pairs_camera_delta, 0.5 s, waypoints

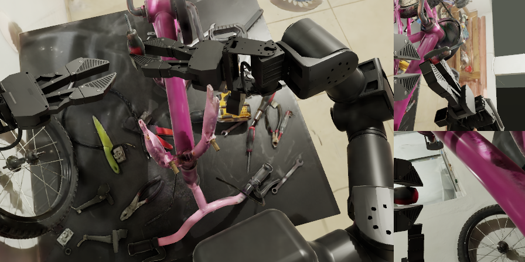R -112 -155 619, -92 -23 31, -36 79 -50, 31. L -173 -109 585, 77 -42 48, 55 82 -17, 23. Camera 971, 0 -31 -95

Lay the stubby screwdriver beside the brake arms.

R: position x=-4 y=-1 z=-1 rotation rx=+0.0 ry=-0.5 rz=-0.2 grip=-31 | L: position x=+20 y=-51 z=-45 rotation rx=-6.5 ry=+10.4 rz=-21.2 grip=+1
